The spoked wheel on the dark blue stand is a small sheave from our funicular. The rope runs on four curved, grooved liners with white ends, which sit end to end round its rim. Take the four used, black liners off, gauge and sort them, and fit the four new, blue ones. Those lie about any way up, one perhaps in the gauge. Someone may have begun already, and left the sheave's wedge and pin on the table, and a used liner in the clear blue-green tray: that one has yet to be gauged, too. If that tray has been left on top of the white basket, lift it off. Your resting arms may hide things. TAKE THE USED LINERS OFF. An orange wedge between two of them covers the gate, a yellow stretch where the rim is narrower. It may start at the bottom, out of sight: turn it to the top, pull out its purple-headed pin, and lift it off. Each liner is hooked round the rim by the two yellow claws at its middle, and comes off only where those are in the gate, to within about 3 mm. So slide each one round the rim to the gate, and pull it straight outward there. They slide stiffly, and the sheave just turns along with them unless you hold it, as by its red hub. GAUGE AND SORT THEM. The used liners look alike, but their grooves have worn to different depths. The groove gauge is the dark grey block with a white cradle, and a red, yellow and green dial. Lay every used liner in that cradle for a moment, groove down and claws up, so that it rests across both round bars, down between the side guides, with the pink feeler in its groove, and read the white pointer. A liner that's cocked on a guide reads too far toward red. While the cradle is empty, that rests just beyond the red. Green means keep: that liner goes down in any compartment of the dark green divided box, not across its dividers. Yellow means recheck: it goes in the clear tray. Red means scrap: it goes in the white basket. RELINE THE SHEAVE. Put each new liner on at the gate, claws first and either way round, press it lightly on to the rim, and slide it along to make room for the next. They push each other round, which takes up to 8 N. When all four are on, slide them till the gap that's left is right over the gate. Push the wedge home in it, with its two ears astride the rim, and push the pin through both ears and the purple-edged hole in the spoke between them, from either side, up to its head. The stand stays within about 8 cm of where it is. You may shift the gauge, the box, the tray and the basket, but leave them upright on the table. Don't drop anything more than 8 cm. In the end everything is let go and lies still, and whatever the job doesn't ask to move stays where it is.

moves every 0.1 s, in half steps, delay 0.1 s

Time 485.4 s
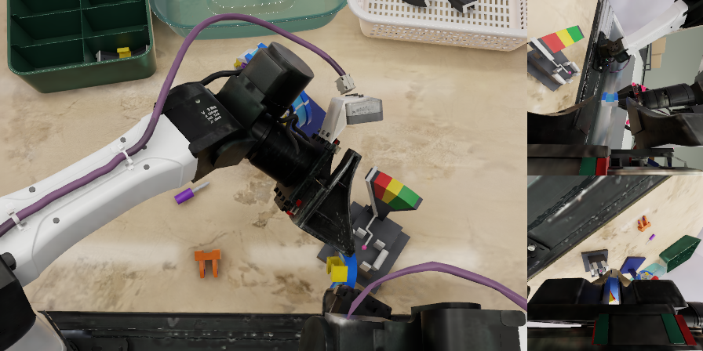C571 R520671272466592519417461540015 L525658289579542454515416448062

L502500504508496498500
L502498504508496498500
L501498505508496498500
L501500505508496498500
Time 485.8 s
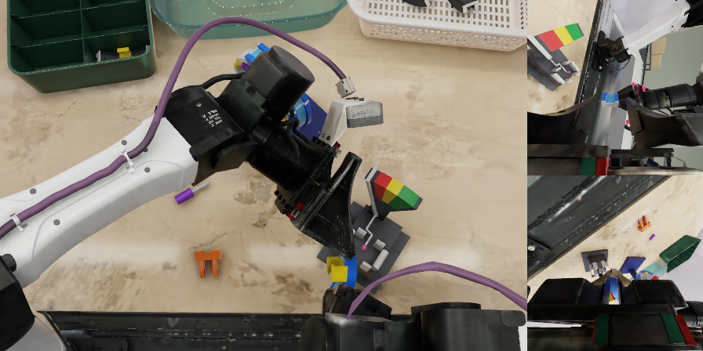C571 R520671272466592519417461540015 L526658289578542454515416448062

L501500505505498499500
L502500504
hold
hold
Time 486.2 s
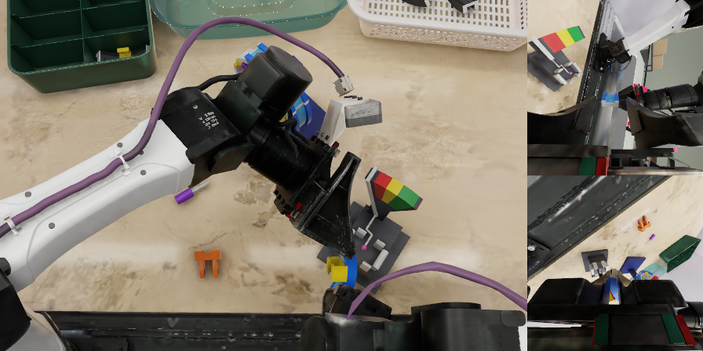C571 R520671272466592519417461540015 L526658289579543457515417446062

hold
hold
L500500500500500500460
L500500500500500500460
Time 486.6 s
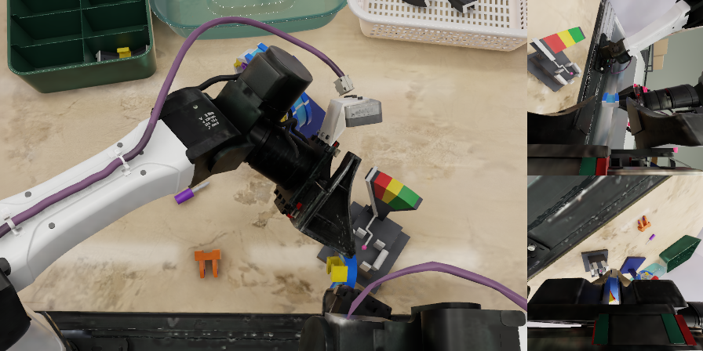C571 R520671272466592519417461540015 L526658289579543457515417446057

L500502500500500500465
L500500500500500500486
L500500500500500500487
L500500500500500500487
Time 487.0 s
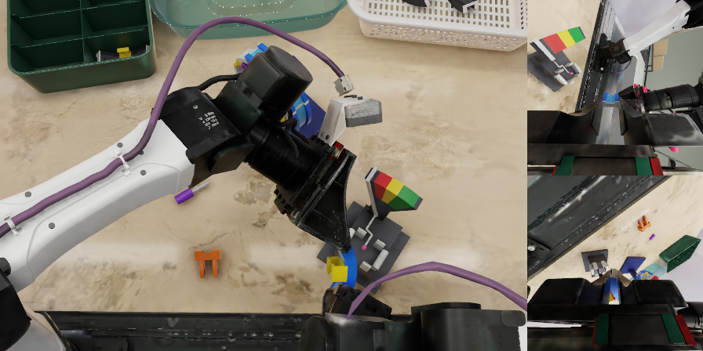C571 R520671272466592519417461540015 L526658289579543457515417446030

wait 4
R500500500500500500524
R500500500500500500524
R500500500500500500522
hold
hold
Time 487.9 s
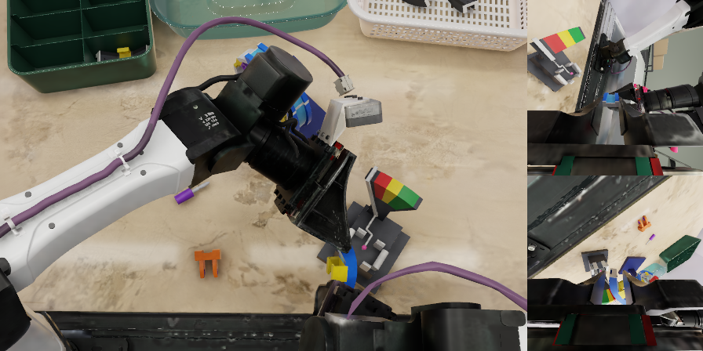C571 R520671272466592519417461540038 L526658289579543457515417446030

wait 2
R504502500499502497500
R509502501500504496500
R520492493500506493500 L502500501501500498490
R528482488501508491500 L502500504
R531456474500510493524 L507494508510500490490
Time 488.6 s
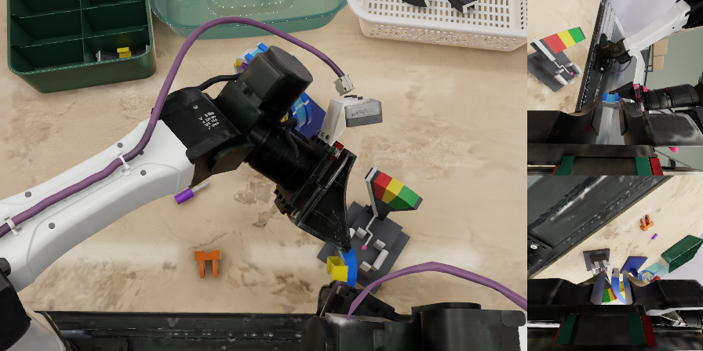C571 R521671272468593519417463541038 L526658289579543457515417446030

R530430464499510497524 L511488513519498483490
R536416461493512505518 L508480514527496477490
R546416464488514509500 L504470514536496470490
R545436478489514507500 L503466511532496472490
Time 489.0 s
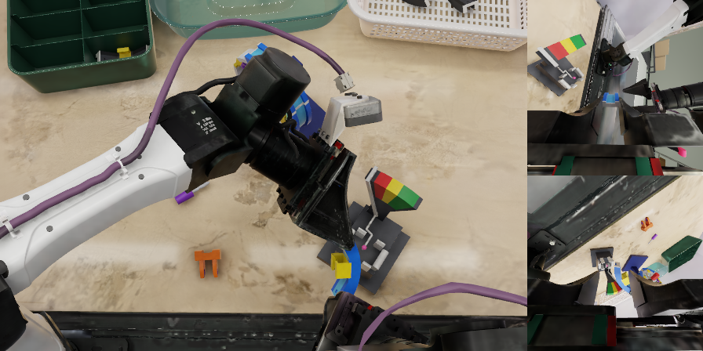C571 R525662265469594516417465543061 L527658290582541460511420441030

R542432480481518517500 L501458510537496468490
R535426483473520526500 L499460509541496466490
R521422487467524534500 L493462508545494462490
R511420493462526538500 L493454508549494459490
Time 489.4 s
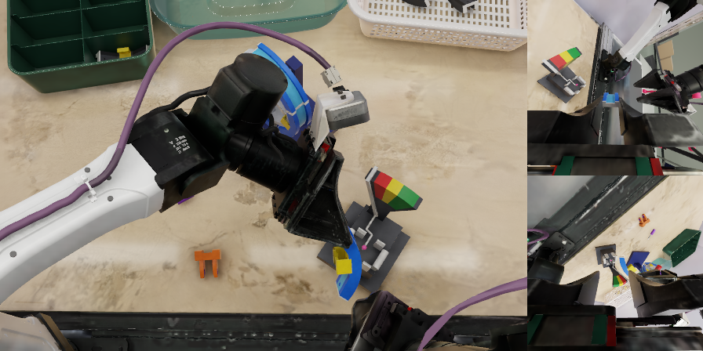C571 R531652263462592512423461551062 L525653290588535468503428430030

R500430500460528537500 L493444508551492456490
R488438500461526535500 L492440509551492456490
R477442500460524537500 L489442507551490456490
R468440503461524540500 L487442506551490456490
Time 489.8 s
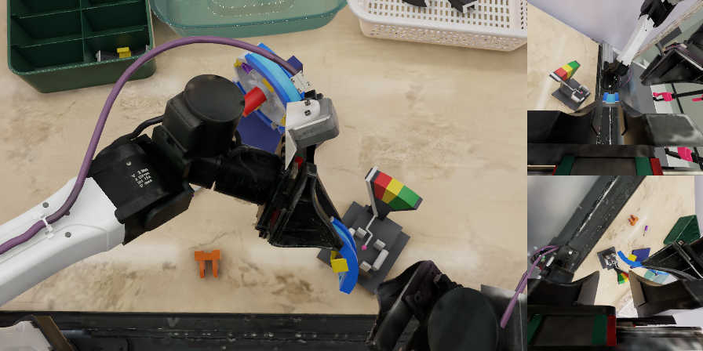C571 R533643266448585506441459569062 L523647289594523476493444417030

R458438508462526542500 L484442504549488455490
R451434513462526545500 L482440503549488455490
R444432516463526548500 L477438500548486454490
R441432522465528549500 L473436498548486454490
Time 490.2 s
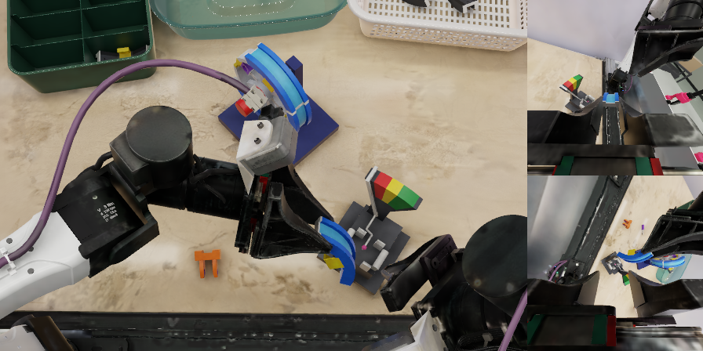C571 R532638269437578502460465585062 L519641288598509483487463408030

R438432524466526550500 L468436495546484453490
R438430527468528551500 L465434493546484453490
R440430528470526547500 L465442493541484457490
R447434525475522543500 L468448495535486463490
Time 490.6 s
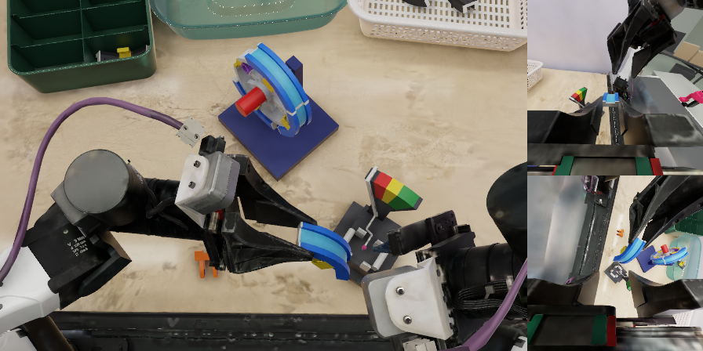C571 R528633273425566504482475595062 L513634284599491487486485402030

R451442520478516538500 L473460498530486469490
R458450517484512532500 L484472504521488475490
R463454516487510530500 L487484506514488483490
R467460518489510526500 L491492508510488487490
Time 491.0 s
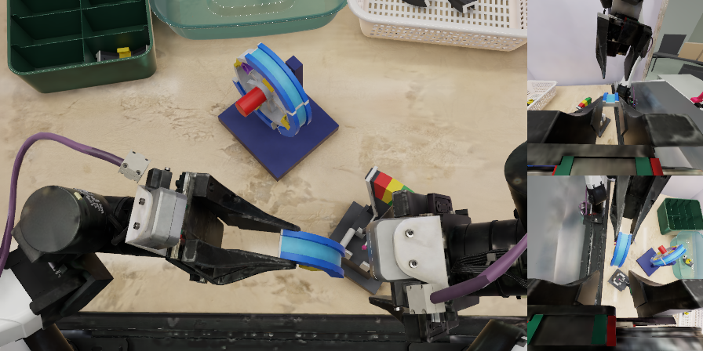C571 R524628276418557506496484599062 L508629282597479487487499401030

R468464519489510524500 L489496507509488489490
R470468520489510524500 L488498505508490491490
R474470517491508520500 L492500507507490492490
R476476518492508518500 L496502511505490496490
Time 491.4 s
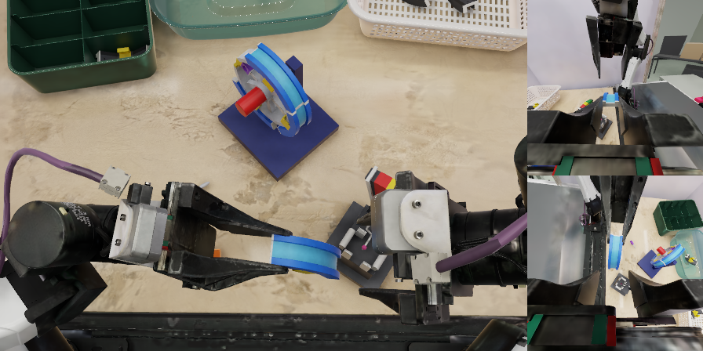C571 R522626278415552508503490599062 L506628280596475487488504401030

R480478519493508517500 L499504513502490497490
R482480515495504516500 L503506515501492498490
R481480512499502513500 L504506516501492498490
R482480508500498512500 L504506516501492498490
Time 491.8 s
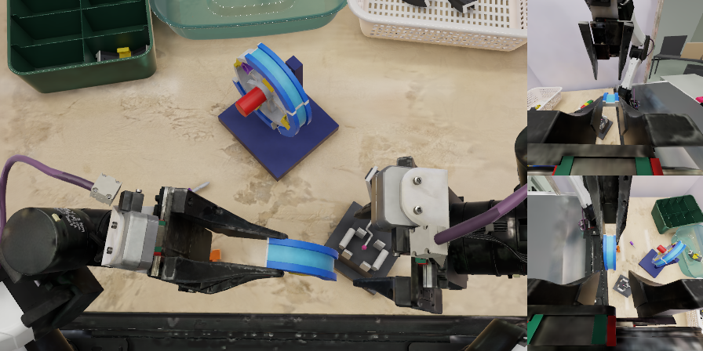C571 R521626280414550510508494599062 L505628279596474487488505401030

R483480506503498511500 L504506516500492500490
R483482506503498511500 L504508516500492500490
R484480504503498511500 L504506516498492499490
R484484507502498508500 L504506514498494499490
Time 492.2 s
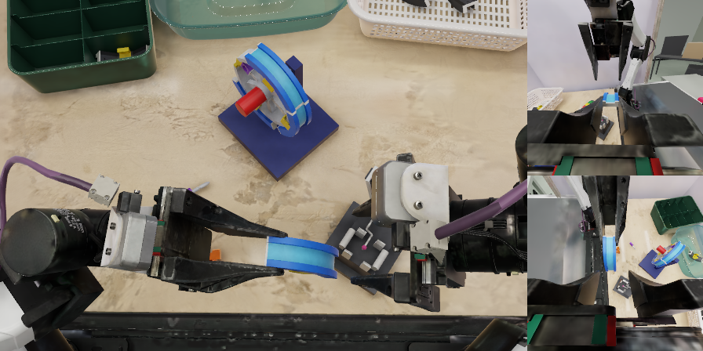C571 R520625280413548510509495599062 L505627280596473488490506401030

R490488506501498505500 L502502508
R495492501 L501500505
R497494501
hold
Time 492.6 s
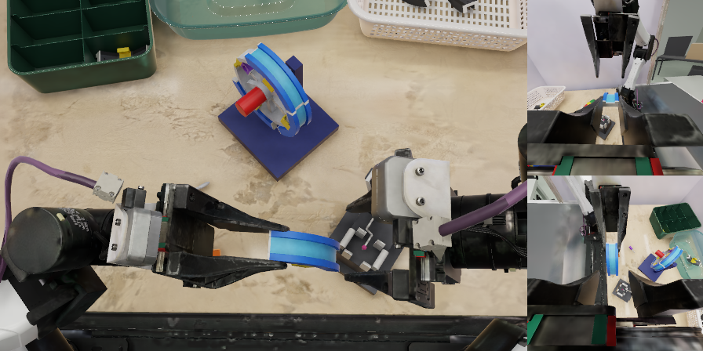C571 R519623281411545510508494599062 L506629282596473491492505400030

hold
hold
R503498499
R503496499
R503496499
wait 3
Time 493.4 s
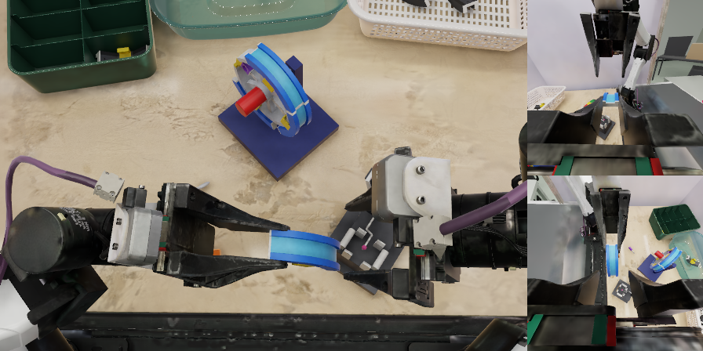C571 R519623281411545510508494599062 L506628282596473491492505400030

R502504497
R502504497
R497504501501502498500
R494506506503502499500
R484514512504504500500
R473522514506506501500
R465536517504506500500
R465542517503506499500
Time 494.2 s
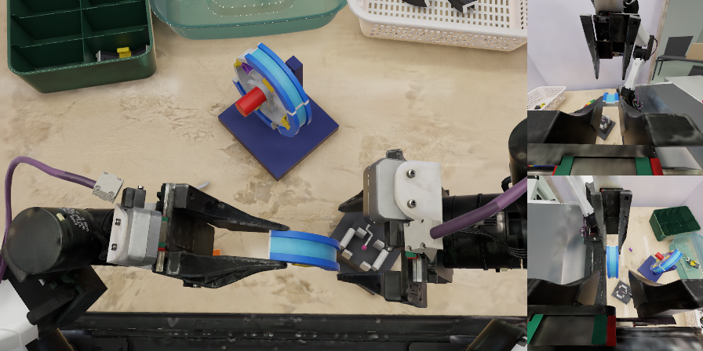C571 R517624281411545509507493600062 L506628282596473491492506400030

R472534516503506502500
R478522515503506502500
R482518511503506502500
R486516508503506502500
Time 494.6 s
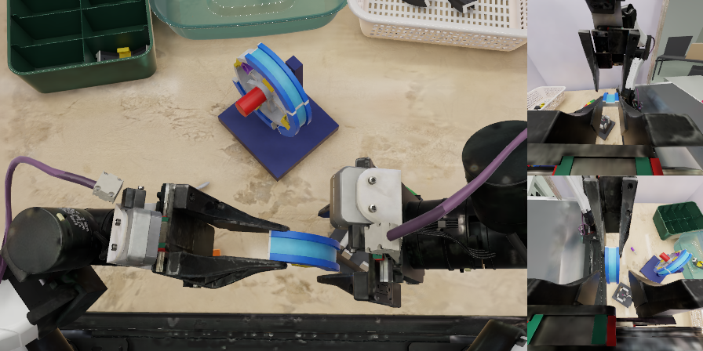C571 R513630281412546508506494600062 L506628281596473491492506400030

R487522506
R490524506500504500500
R490520506
R493516505
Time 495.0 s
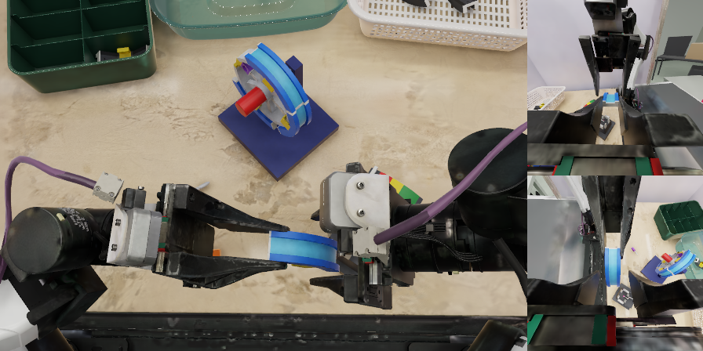C571 R511632281412547508506495600062 L506628281596473491492506400030

R492516502501502498500
R494512503
R495508504
R496508507
